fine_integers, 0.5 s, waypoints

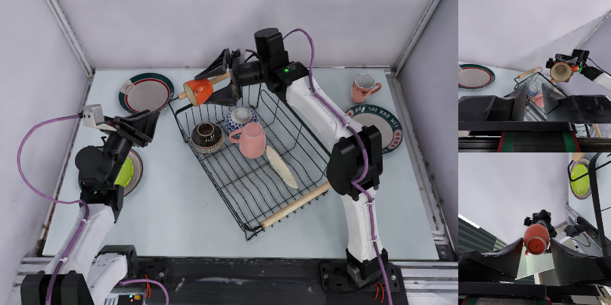R 383 98 321, -4 98 -21, -36 -21 -91, 60. L 329 233 290, 91 -34 22, -41 -74 54, 33. Camera -176 13 958, 51 3 -86, 2 -100 -2
38267,9823,32116,-17645,2992,3062,5999,32902,23310,28991,16035,1779,17998,3308

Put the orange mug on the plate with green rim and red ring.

39241,11844,33077,-16986,4473,3896,1914,33810,21668,32085,12394,3156,16589,3392
